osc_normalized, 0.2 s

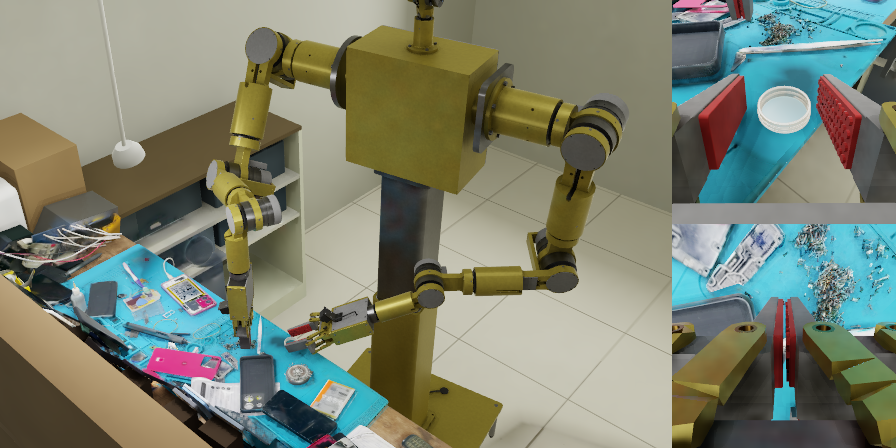R 472 -179 41, -1 -1 -100, -88 -47 1, 1. L 390 -102 22, 43 -80 -43, -88 -47 -1, 44. Base. Camera 1492 700 1283, -70 -43 -56, -53 85 0

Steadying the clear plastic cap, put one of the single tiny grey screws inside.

[-0.016, 0.015, 0.006, 0.001, 0.000, -0.004, 0.95, 0.003, -0.004, 0.006, 0.000, 0.000, 0.000, 0.25, 0.000, 0.000, 0.000]
